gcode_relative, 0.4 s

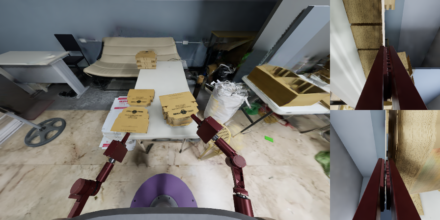R 522 -184 163, 84 54 0, 0 0 -100, 1. L 456 248 40, 95 -30 0, 0 -1 100, 0. Camera 186 -2 637, 63 -1 -77, 0 -100 1

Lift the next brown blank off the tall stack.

T1 G91 G1 X0.0 Y0.2 Z9.5 A-0.1 B-0.2 C-0.1 S0.0
T2 G91 G1 X11.3 Y-0.7 Z0.3
